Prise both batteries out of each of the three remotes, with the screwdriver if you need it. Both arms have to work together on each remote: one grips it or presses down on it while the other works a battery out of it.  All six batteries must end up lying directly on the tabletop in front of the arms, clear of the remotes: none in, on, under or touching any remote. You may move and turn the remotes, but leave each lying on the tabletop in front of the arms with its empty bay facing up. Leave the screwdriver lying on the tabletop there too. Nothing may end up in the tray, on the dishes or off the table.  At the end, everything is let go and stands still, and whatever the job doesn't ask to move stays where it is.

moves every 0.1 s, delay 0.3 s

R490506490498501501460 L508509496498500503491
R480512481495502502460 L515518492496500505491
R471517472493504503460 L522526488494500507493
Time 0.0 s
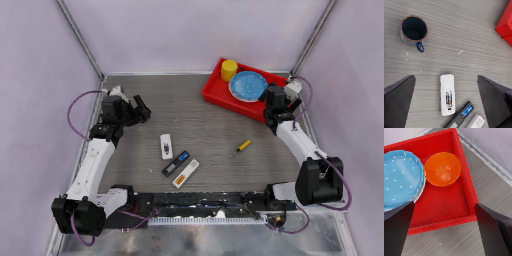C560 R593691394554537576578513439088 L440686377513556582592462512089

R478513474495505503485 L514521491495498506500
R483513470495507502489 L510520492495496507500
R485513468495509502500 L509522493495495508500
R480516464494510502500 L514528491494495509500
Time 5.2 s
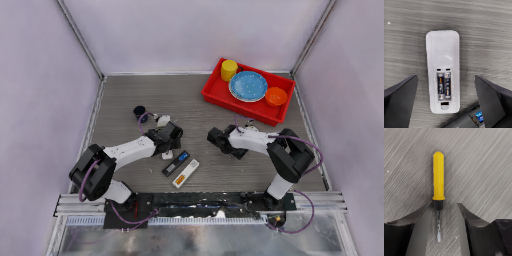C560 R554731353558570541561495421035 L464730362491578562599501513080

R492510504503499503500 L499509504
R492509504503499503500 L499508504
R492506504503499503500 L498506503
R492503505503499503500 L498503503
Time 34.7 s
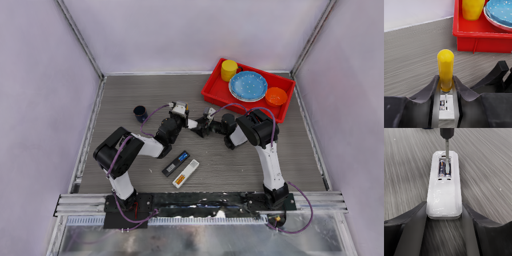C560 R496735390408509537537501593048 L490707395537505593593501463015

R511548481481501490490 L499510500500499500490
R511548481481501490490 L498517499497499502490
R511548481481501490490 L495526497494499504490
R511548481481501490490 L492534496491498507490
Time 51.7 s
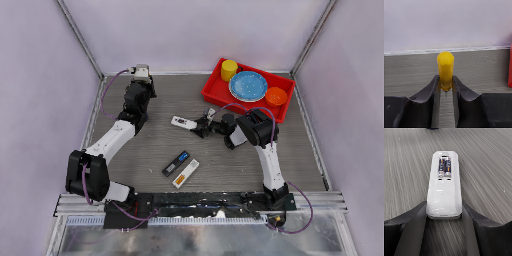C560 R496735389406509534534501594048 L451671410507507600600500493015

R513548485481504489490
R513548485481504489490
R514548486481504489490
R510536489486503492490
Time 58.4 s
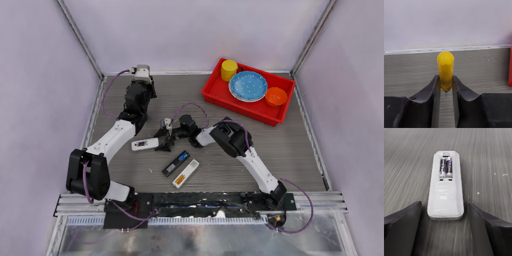C560 R448734364402512483483504599067 L451672411507508599600500493015

R525465479509486493500
R533485473507484491500
R539498470506484489500
R542501468506484489500
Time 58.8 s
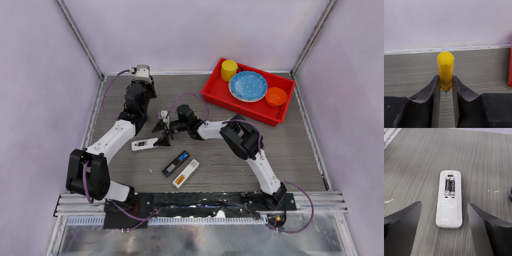C560 R450718363404517478478500598067 L451672411507508599600500493015

R546495465507483490500
R547492463507482491500
R546492463507482492500
R548495461506482491500
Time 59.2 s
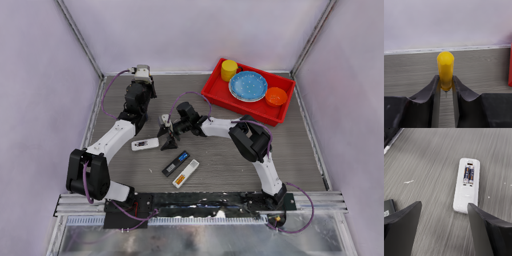C560 R458719356410531468466499594067 L451672411507508599600500493015

R548496460505481491500
R547495461505482491500
R547494462505482491500
R543492465506484492500
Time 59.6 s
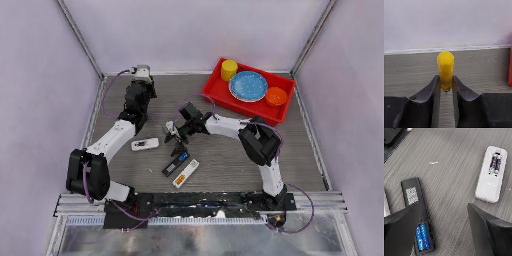C560 R469719347420543458452497588067 L451672411507508599600500493015

R540491469506486492500
R533491473505488494500
R526498477504489494500
R520505480504489495500
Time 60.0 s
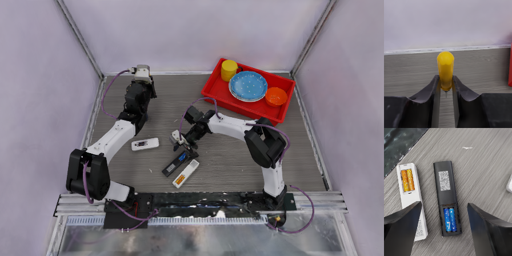C560 R480720339432553449439499580067 L451672411507508599600500493015

R516508483503490495500
R512508486502492496500
R511508488501493496500
R509509489501494496500
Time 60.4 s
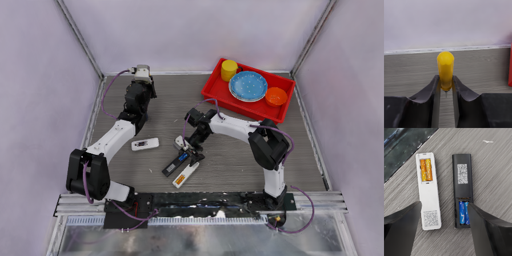C560 R487720334441559446432499574067 L451672411507508599600500493015

R509510490500494496500
R508511490500494496500
R507509491499495497500
R505505492499496498500
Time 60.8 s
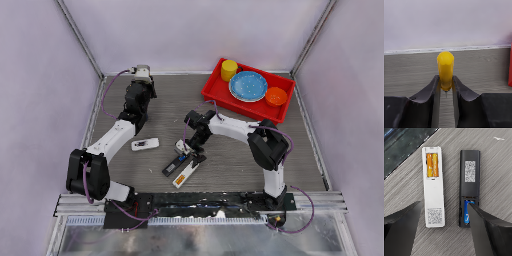C560 R488722333445563445428498570067 L451672411507508599600500493015

R504501492499497499500
R503499492
R502499493
R502498493
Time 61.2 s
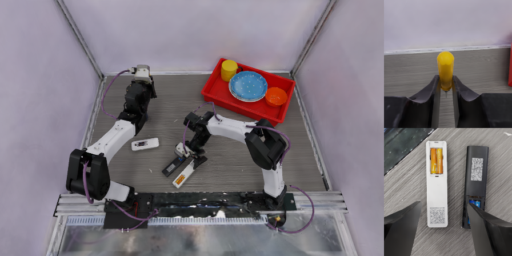C560 R490725332449565444426500567067 L451672411507508599600500493015

R502498494
R502499495
R501498497
R500498498
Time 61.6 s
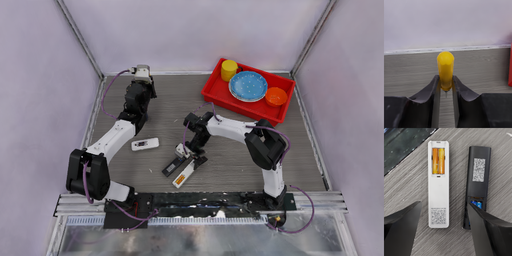C560 R490725331450566444425500566067 L451672411507508599600500493015

R500498498
R499499498
R499499498
R499499498
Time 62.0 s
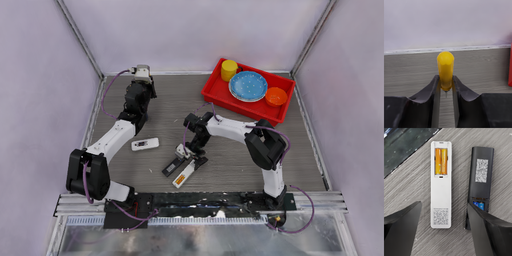C560 R491725331451566443425501566067 L451672411507508599600500493015

R499499499
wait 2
R501507496
R502514494
R503518493
R498511497
R495509502502501502500
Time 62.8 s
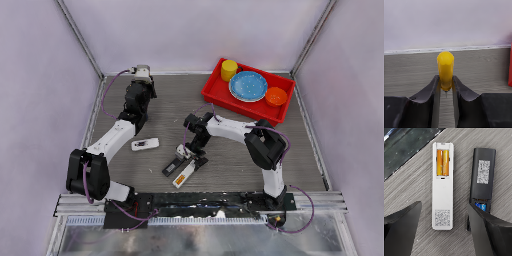C560 R491726329452565442424502565067 L451672411507508599600500493015

R494508504502501502500
R496509504
R497511503
R498513502
